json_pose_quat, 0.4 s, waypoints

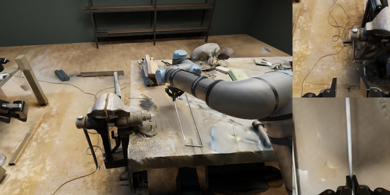R 783 -258 47, 0 0 -100, 16 99 0, 6. L 378 368 387, 49 1 -87, -3 -100 -3, 40. Camera 5 60 712, 77 -13 -62, -17 -99 0
{"right": {"position": [0.783, -0.258, 0.047], "rotation": [0.000, 0.082, 0.997, -0.001], "gripper": 0.006}, "left": {"position": [0.378, 0.368, 0.387], "rotation": [0.010, -0.967, 0.016, -0.255], "gripper": 0.040}}

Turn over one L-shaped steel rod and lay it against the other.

{"right": {"position": [0.785, -0.260, 0.015], "rotation": [0.001, 0.091, 0.996, -0.001], "gripper": 0.000}, "left": {"position": [0.378, 0.368, 0.388], "rotation": [0.008, -0.967, 0.015, -0.254]}}
